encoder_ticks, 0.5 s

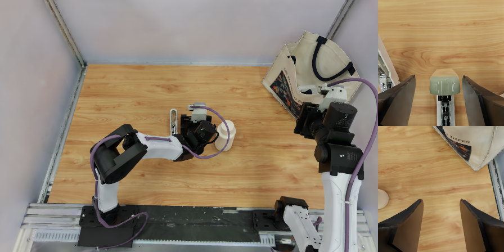R joints -8 46 63 -47 0 1, 245 -342 295, 85 -12 -51, -15 -99 -1, 50. L joints -56 110 59 14 -49 -28, 352 5 83, 92 1 -40, 0 -100 -3, 61. Camera -174 10 970, 50 2 -86, 2 -100 -1
1952,2569,2764,1516,2044,2055,50,1416,3295,2719,2206,1486,1732,61

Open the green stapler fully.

1952,2569,2764,1516,2044,2055,50,1411,3285,2718,2241,1465,1748,60
